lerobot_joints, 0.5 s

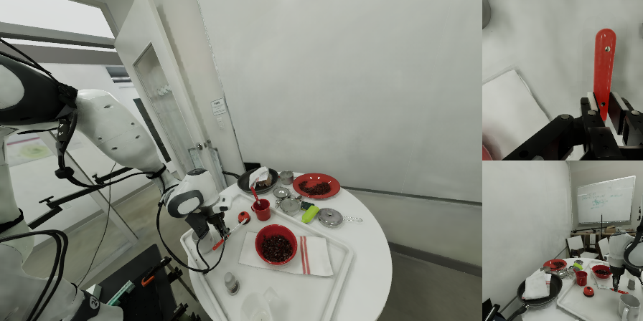R joints 4 24 -4 -146 4 168 -4, 436 -13 71, -2 -1 -100, 0 100 -1, 13. Camera 304 -470 592, 55 74 -38, 71 -66 -25
{"j1.pos": 3.8, "j2.pos": 23.7, "j3.pos": -4.4, "j4.pos": -146.0, "j5.pos": 4.5, "j6.pos": 168.1, "j7.pos": -3.9, "grip.pos": 16}

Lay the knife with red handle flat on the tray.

{"j1.pos": 0.5, "j2.pos": 29.0, "j3.pos": -1.6, "j4.pos": -146.7, "j5.pos": 6.0, "j6.pos": 175.5, "j7.pos": -5.4, "grip.pos": 0}
